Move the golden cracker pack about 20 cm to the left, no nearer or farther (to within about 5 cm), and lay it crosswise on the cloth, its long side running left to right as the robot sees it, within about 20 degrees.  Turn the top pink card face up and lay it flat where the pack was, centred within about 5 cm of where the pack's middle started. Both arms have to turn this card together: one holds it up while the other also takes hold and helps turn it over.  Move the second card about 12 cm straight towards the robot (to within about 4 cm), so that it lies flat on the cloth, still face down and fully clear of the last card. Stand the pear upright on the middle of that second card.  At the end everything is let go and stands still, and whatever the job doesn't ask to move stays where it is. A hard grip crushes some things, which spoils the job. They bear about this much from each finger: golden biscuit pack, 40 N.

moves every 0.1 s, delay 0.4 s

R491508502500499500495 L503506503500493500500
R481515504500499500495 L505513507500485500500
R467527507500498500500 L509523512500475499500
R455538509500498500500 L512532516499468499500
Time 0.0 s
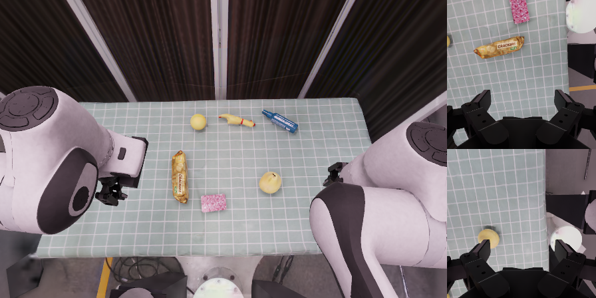C568 R563654276499600497493497400085e554565161 L443647291500600504487504401085e429566170

R449545509500498500500 L513538518499464499500
R448547509500498500500 L512541519499462499500
R449547509 L512541519499461499500
R449546509500498500500 L512540519499460499500
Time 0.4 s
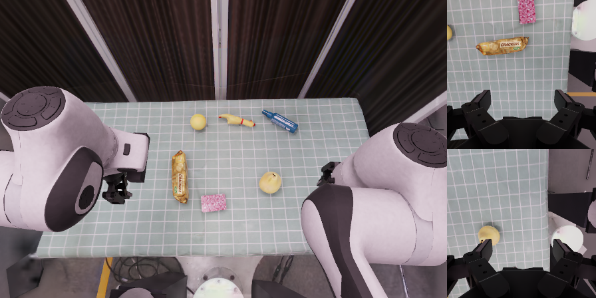C568 R558656278500600498495498400080e554564163 L444649292499600505501505400085e430565172

R449546510 L512539519499460499500
R449546510499498501500 L513539519499460498500
R449547510 L513538520499460498500
R449547510499499501500 L514538520499460498500
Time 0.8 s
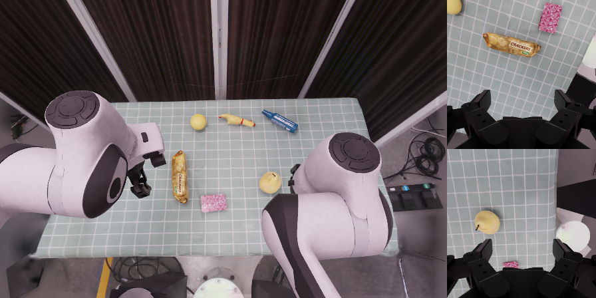C568 R544668281500600499499499400080e554561170 L448659297498600503537504407085e435562181

R448546511499499501500 L514537521499460498500
R446545513499498501500 L515537522499460498500
R445545514 L515537523499460498500
R445546514499498501500 L516537523499460498500
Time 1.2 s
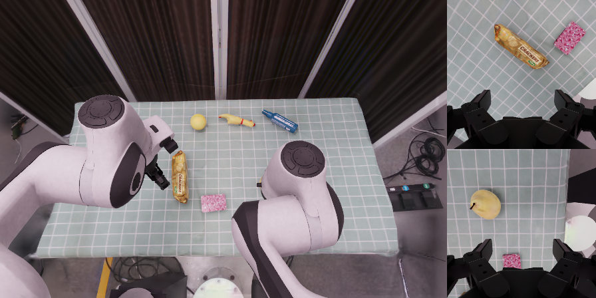C568 R530680283501600500502500400080e553559183 L452669302498600502570503429085e438559191

R446547514 L516538523499461498500
R446548514499498500500 L515538524499461498500
R453543513 L512534522499466499500
R458538512498499500500 L510529519499471499500
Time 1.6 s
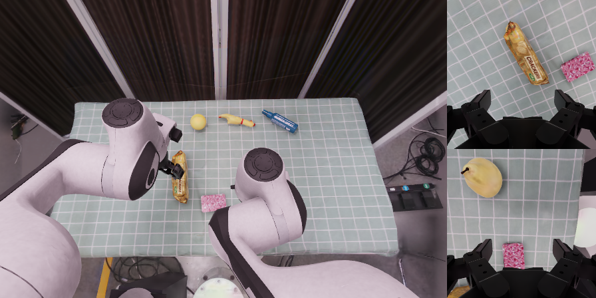C568 R515691286500600501505501400080e550558198 L455679306498600501592502462085e440558203

R472527509 L507520515500481499500
R483517507 L504512511500489499500
R491510505 L502507507501495500500
R495505503 L500504505
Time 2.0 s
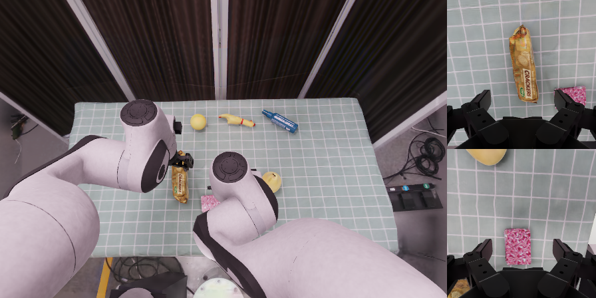C568 R502702289501600501507501400080e546560215 L459688311500600500600500498085e439558216

R497504502 L500503504
R497504501 L500503504
R497504501 L499503503
R497504500 L499503502
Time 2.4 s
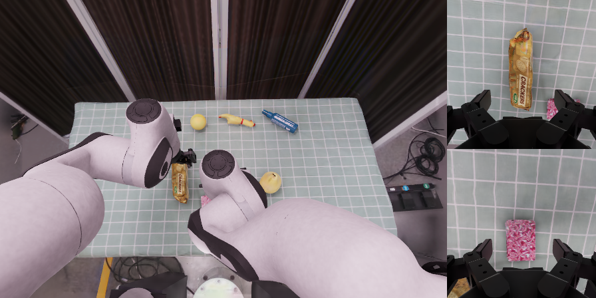C568 R497706291500600499508499400080e544563223 L461692313501600499600499510085e438559222

R498503500 L500502501
hold
hold
hold
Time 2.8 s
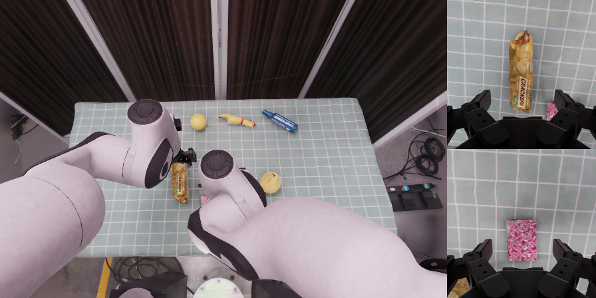C568 R496707291500600500507500400080e544563224 L461692314500600500599500511085e438559222

hold
hold
hold
hold
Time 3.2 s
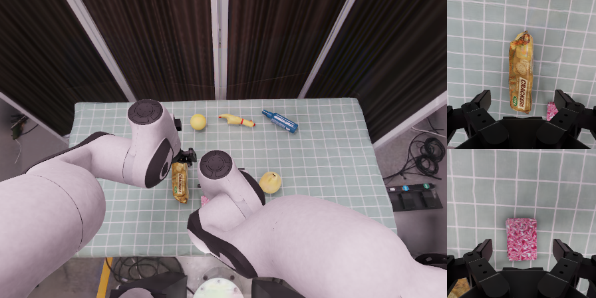C568 R496708291500600499507499400080e544564225 L461693314500600500599500511085e438559223

hold
R501511502501499500500 L498514501
R501524503501498500500 L497529503
R500525502 L497530502499501500500
R500528500 L497538500
R499526500 L498541500
R498518501 L498531501
R497517502 L498531501
R497515502 L498528501
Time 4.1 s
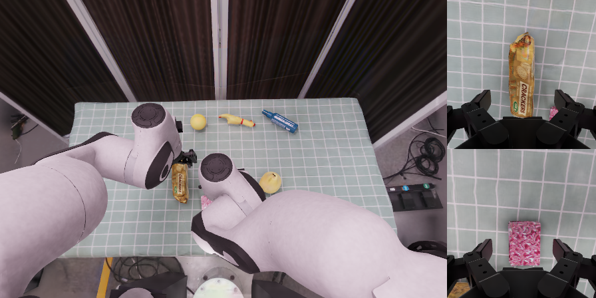C568 R496712292501600501509501400080e543565228 L460698315499600500599501510085e437560228

R497515502 L498526502
R498512501 L498520502
R498511501 L499518502
R498509502 L500515502
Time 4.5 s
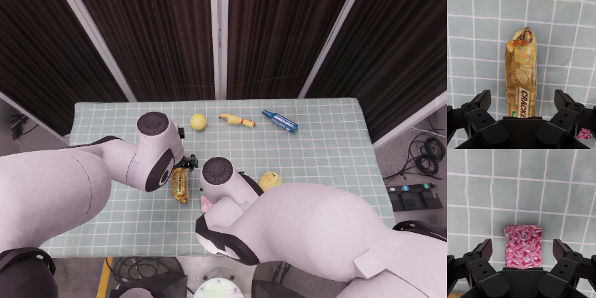C568 R497718291501600501509500400080e542568233 L460707314500600500600500510085e435563237

R498508502 L500514502
R498508502 L500514502
R498508502 L499513502
R498507501 L499513502
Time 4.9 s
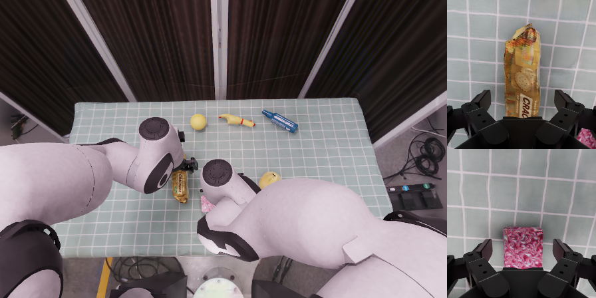C568 R496721291501600500509500400080e541570236 L460713314500600499600500510085e433566242

R498507501 L498513501
R499506501 L498511501
R499504502 L498508501
R499503502 L499505502
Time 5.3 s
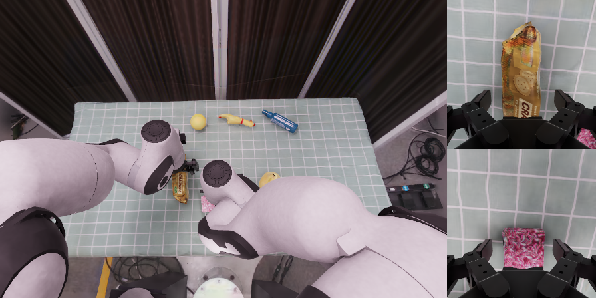C568 R496723292501600500509500400080e541571237 L460716315500600499600500510085e433567245

R498502502 L499502502
R498502502 L498502502
R498501501 L498501501
R499501501
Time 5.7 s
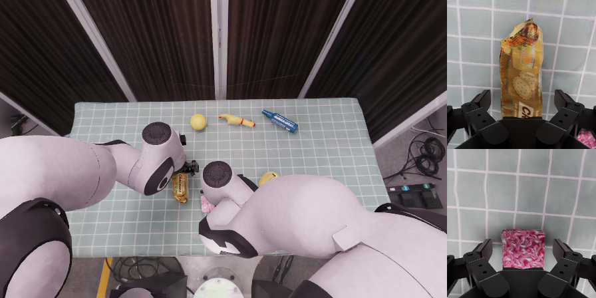C568 R496724291501600500509500400080e540571238 L460719314500600499600500510085e432568247

hold
hold
hold
R500502500
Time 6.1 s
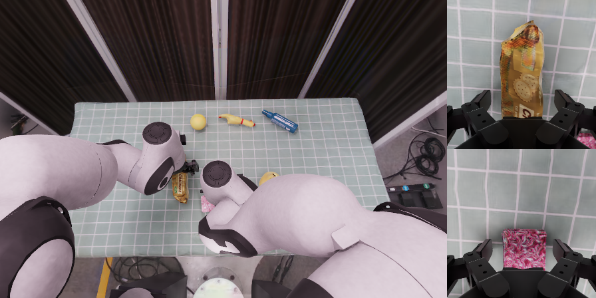C568 R496724292500600500509500400080e540572239 L460719315500600499599500510085e433569248

R500505500
R500504500
R500503500
hold
hold
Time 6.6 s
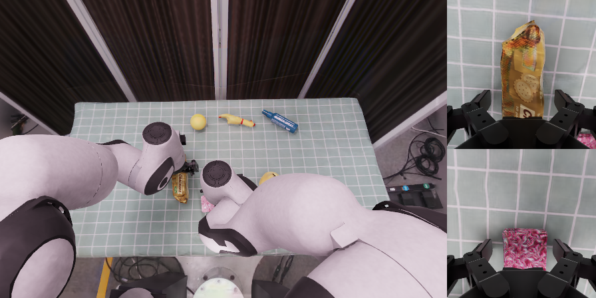C568 R496725292500600500509500400080e540572239 L460719315500600499599500510085e433569248

hold
hold
R500502500
R500505500
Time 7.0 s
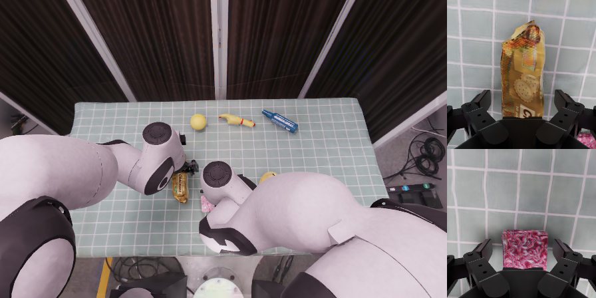C568 R496726292500600500509500400080e540573240 L460719315500600499599500510085e433569248

R500504500
R500504499
R500503500
R500503500
R500503500
R500503500
R500503500
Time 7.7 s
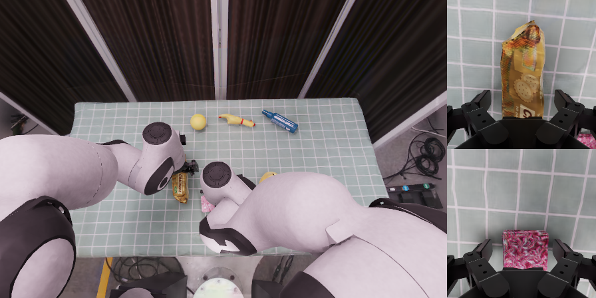C568 R496726292500600501509500400080e539573240 L460719315500600499599500510085e433569248

R500503500
R500499499 L500500500500500500460
R501496498 L500500500500500500460
R501492498 L500500500500500500460
R502489497 L500500500500500500460
R502489497 L500500500500500500461
R502489497 L500500500500500500470
R502490497 L500500500500500500479
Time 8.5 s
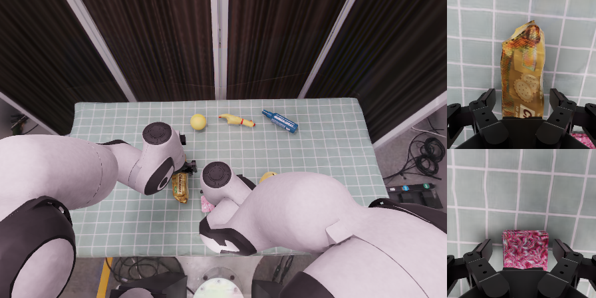C568 R496726292500600501509501400080e539573240 L460719315500600499599500510068e433569248

R502490497 L500501499500500500485
R502490497 L500492499500501500485
R502490497 L500482499500503500485
R502490496 L497471499500515500490
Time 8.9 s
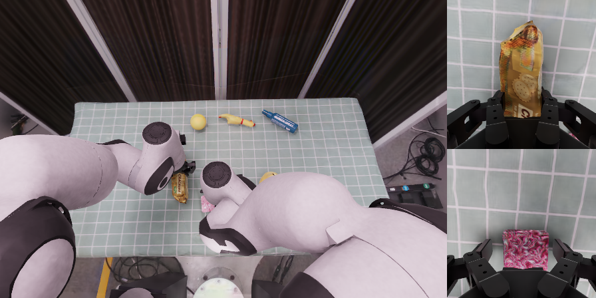C568 R496726292500600501509501400080e539573240 L460719315500600500599500510040e433569248

R504493495 L493461499500526500490
R505495495 L475463497500534501490
R505498496 L459469495500538501490
R503500498 L447479491499540502490
L442487489499541502490
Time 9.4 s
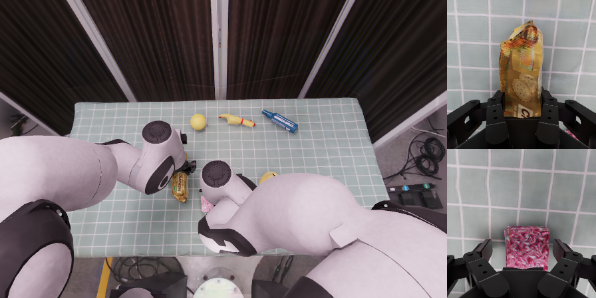C568 R495724292500600501508501400080e540572239 L461717316501600500600499503040e433568246

L443491488498541502490
R499501501 L446493489498542501490
R499501501 L447492490499542501490
R499501501 L447492491499542501490
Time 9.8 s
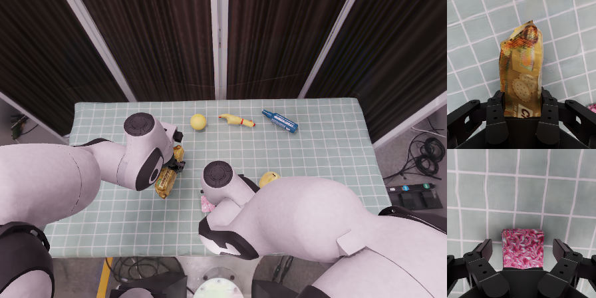C568 R497723291500600500509500400080e541571237 L451710318501600501594499467040e431564240

R499501501 L446492491499541501490
R499501501 L446492492499541501490
R499501501 L447494492499541501490
R499501501 L447497493499542500490
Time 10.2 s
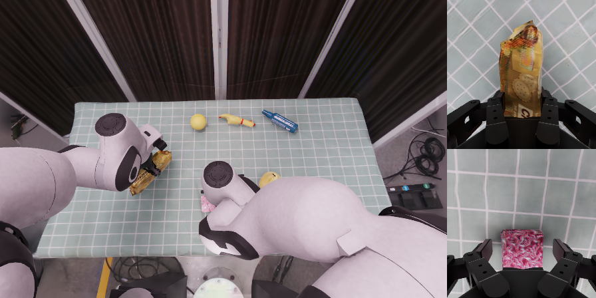C568 R497723291500600500509500400080e541571237 L434710317501600501573500431040e427564238

R499501501 L461507495499541500490
R499501501 L474517497499540500490
R499501501 L489523499499529500490
R499501501 L497526502500519500490
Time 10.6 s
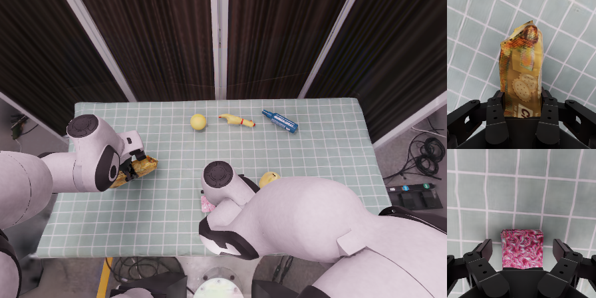C568 R497723291500600500509500400080e541571237 L418710316500600501539501408040e423564237

R499501501 L499522504500510499490
R499501501 L498517504500506499490
R499501501 L498509505500504500490
R499501501 L497504505500503501490
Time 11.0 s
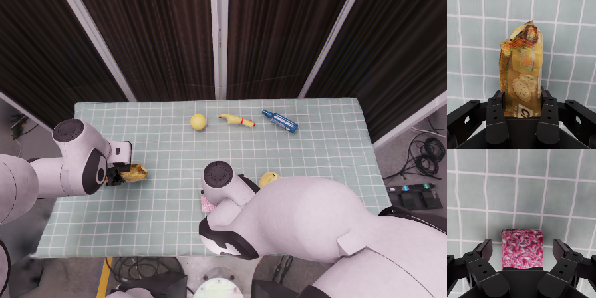C568 R497723291500600500509500400080e541571237 L410714314500600500507500400040e419565239

R499501501 L497500505501503501490
R499502500 L498500504
R499502500 L498500503
L498500502
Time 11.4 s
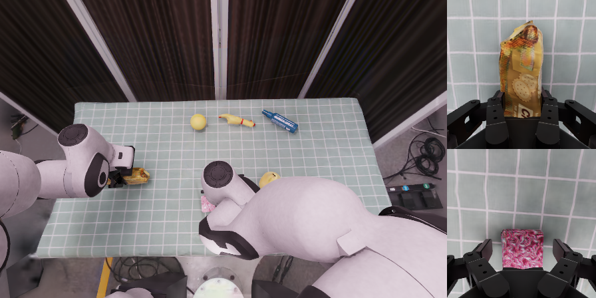C568 R497723291500600500509500400080e541571237 L411719314501600499502499400040e415568243

L498500502
L498500501
hold
hold
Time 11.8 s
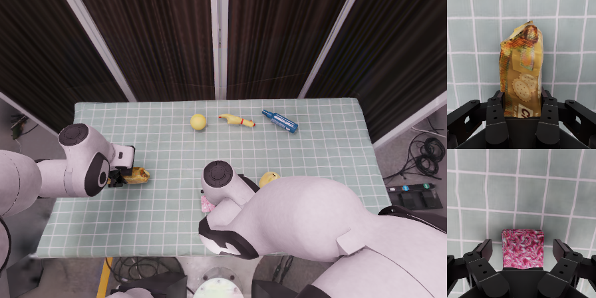C568 R497723291500600500509500400080e541571237 L410719315500600500501500400040e415568243

hold
hold
hold
R500499500500499500465 L501500500499500500538
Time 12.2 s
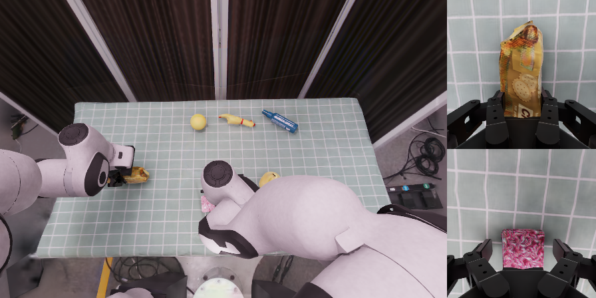C568 R496723291500600500509500400080e541571238 L410719315500600500500500400040e415568244

R500499500500499500465 L501500500499500500538
R500499500500499500468 L501500500499500500537
R500500500500499500477 L500500499499500500529
R500500500500500500486 L500500499499500500520
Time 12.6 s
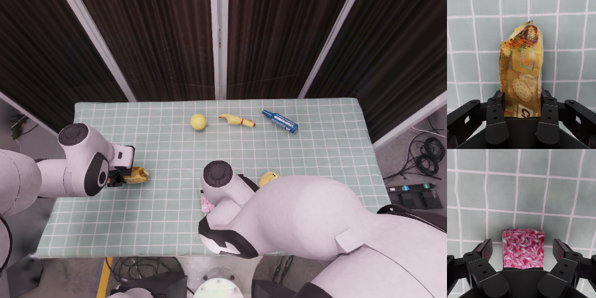C568 R496723291500600500509500400078e541571238 L410719315500600500499500400041e415568244

R500500499500500500493 L500500498499500500512
R500500499500500500493
R500500499500500500493
hold
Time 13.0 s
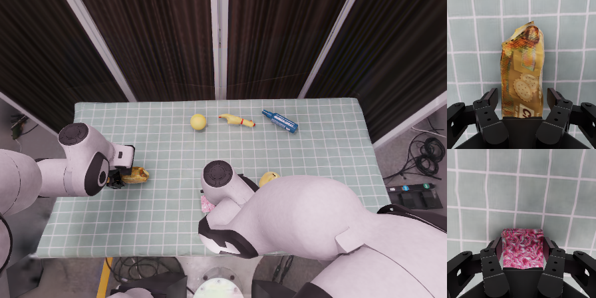C568 R496723291500600500509500400052e541571238 L410719316500600501499501400070e416568244

hold
hold
hold
hold
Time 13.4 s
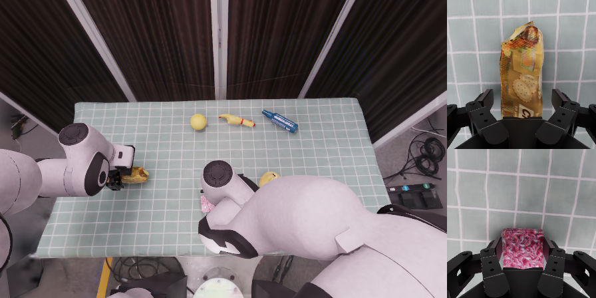C568 R496723291500600500509500400053e541571238 L410719315500600500499500400078e415568244

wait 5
R501496499500500500483 L500487500
R501493499 L500475500
R501485499 L501455500
R501478500 L500440499500499499500
R502465501498500501490 L501427496494499493500
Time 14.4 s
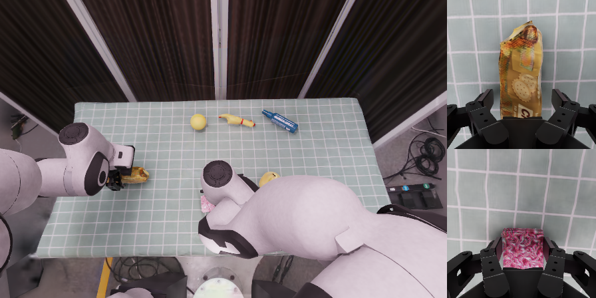C568 R496723291500600500509500400053e541571238 L410719315500600500499500400078e416568243

R503454503496500502490 L502420494487499487500
R502444506490500506490 L513429495489500478500
R501437510484500510490 L523441498493499471500
R500442514486500516490 L538459499498498466500
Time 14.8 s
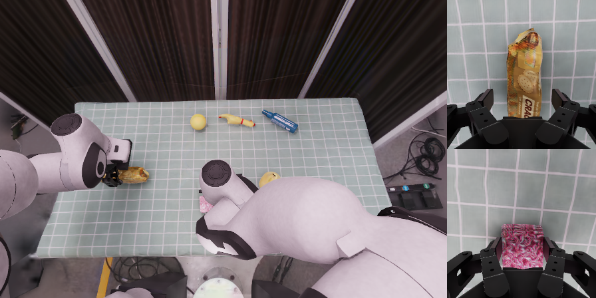C568 R495721291499600499509499400052e541570236 L410709316502600498499498400078e420565238

R499450518490501522490 L547472498501498463500
R500461518496502526490 L553479499502497462500
R501468516499503528490 L555482499503497461500
R502470516501504529490 L554484501503496461500
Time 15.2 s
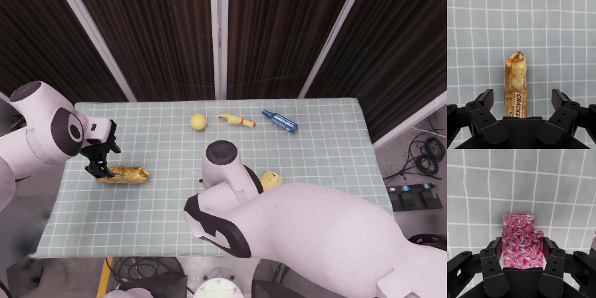C568 R494708291492599488509488401052e545565229 L415688315523596486498487401078e426561228

R502469517503504529490 L552486502503496461500
R503468519504504530490 L551488503503495461500
R503467520504504530490 L550488503503495461500
R503467520504505530490 L549488503503495460500
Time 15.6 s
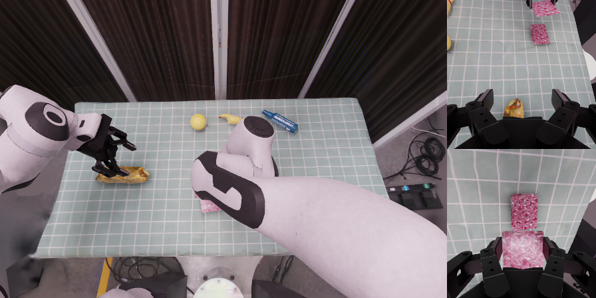C568 R492696297465592483509485402052e549563224 L432680314558580488495488401078e425561228

R503468522504505530490 L549489502503495460500
R503470522504505531490 L549489501502495460500
R503471523504505531490 L550489500502495460500
R503474524504505531490 L551489501502495460500
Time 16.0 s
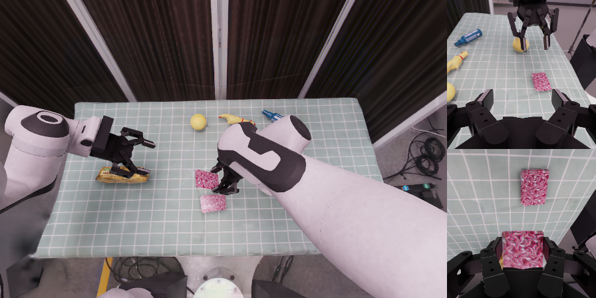C568 R492688302438577487508490401052e552562223 L449675314585552491494493400078e420563233

R503476525503505532490 L553489501502495460500
R503480523503505528490 L545491501501495465500
R503484521502504524490 L538493502500495470500
R503491516502503516490 L523497503500496480500
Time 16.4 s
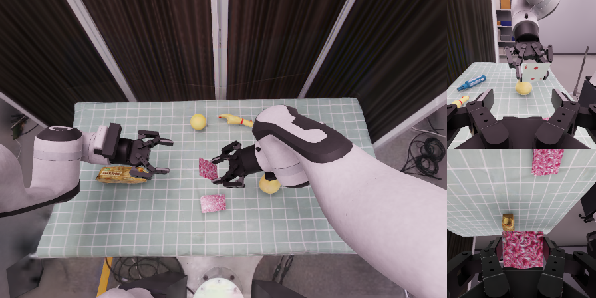C568 R492679306417555494504496400052e555563224 L464670313599515494495498400078e413568242

R502494511501501510490 L512499504499497488500
R502497508501500505490 L504499505499498494500
R502497506501500503490 L500499505499498497500
R503497506501500502484 L500499504
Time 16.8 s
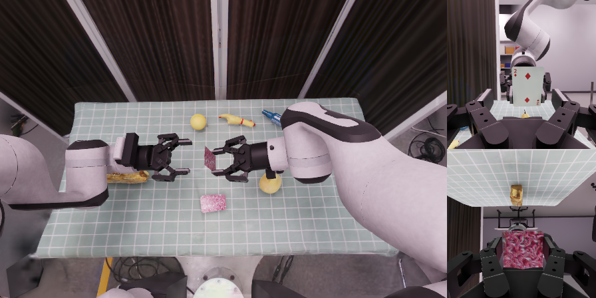C568 R492673311405532500500499400052e560565230 L478666312598482497497500400078e406576252

R503497505501500502484 L501499503
R503498504501501502484
R503500503
R502501502
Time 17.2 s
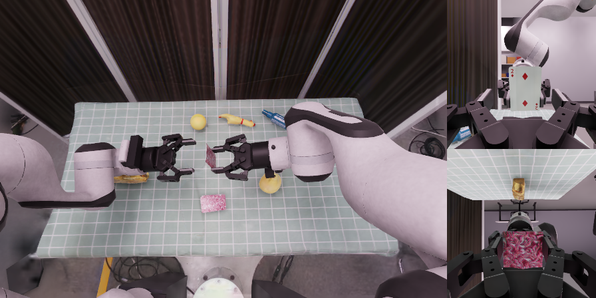C568 R492673312404527500500499400051e562566233 L480666313597475498498501400078e404580255

hold
hold
hold
hold
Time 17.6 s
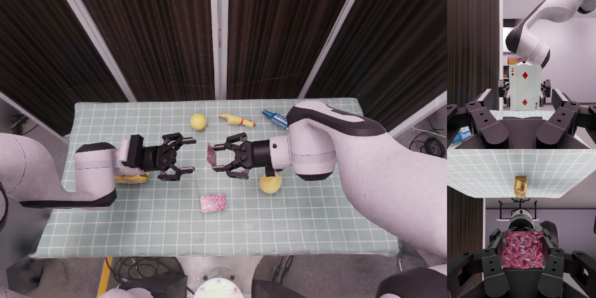C568 R493672313403526501499500400051e562567233 L480666314597474499499500400078e404580255

hold
hold
L507498498
L513495498
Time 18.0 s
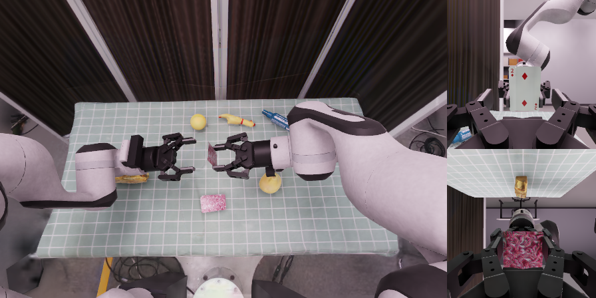C568 R493672314403525501499500400051e562567233 L480666314596474500500500400078e403580255

L522491498
L528489498
L528490497501500503500
L526493497501500504500
L518497497501500505500
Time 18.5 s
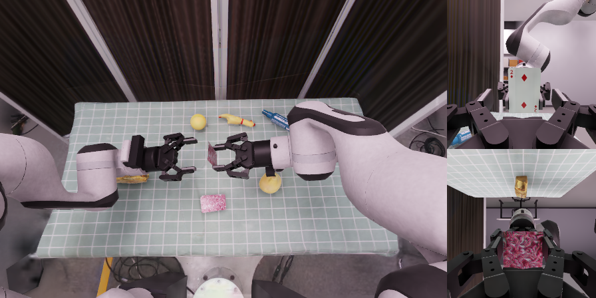C568 R493672314403525501499500400051e562567233 L482665314596472500500499400078e403580255

L511500497501500505500
L505502498501500505500
L503503499501500505500
L503503499501500505500
